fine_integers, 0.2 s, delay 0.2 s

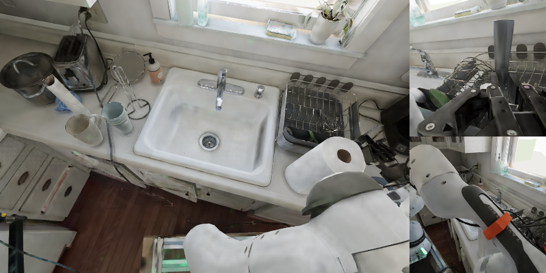R 368 -537 218, 95 28 -9, 26 -94 -23, 14. Camera 103 36 809, 45 -3 -89, -4 -100 1
36844,-53720,21817,-20865,-541,-18489,1410

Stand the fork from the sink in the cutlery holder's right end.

36648,-53692,20560,-21034,-667,-18304,3214
